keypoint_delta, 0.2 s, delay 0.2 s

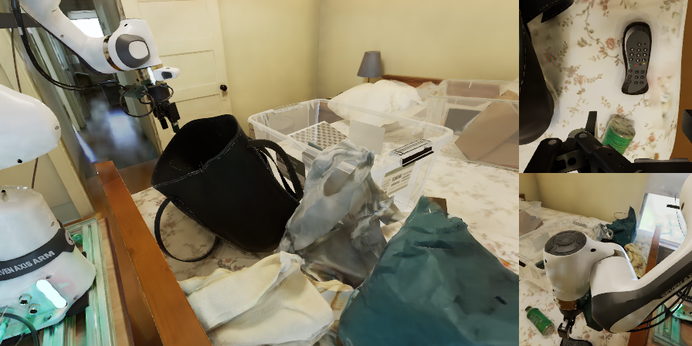R -336 312 904, 12 99 1, -72 8 69, 79. Camera 544, -2 49 87, 100 5 0

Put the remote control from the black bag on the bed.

R498503507495502505498500496
